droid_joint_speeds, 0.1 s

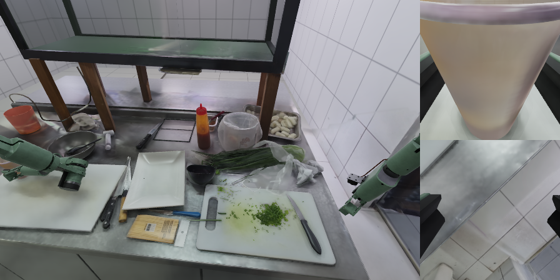R joints 125 -61 -73 -117 45 141 -16, 489 -447 80, 23 1 -97, 63 -76 14, 75. L joints 8 50 50 -75 -51 90 -154, 685 781 71, 19 96 -21, 98 -20 -1, 65. Torso joints 643. Base. Head 0 37. Camera 101 -1 631, 80 0 -60, -1 -100 -1

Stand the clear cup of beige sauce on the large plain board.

[0.00, 0.00, 0.00, 0.00, 0.00, 0.00, 0.00, 0.00, 0.00, 0.00, 0.00, 0.00, 0.00, 0.00, 0.00, 0.11, 0.000, 0.000, 0.000, 0.00, 0.00, 0.00]
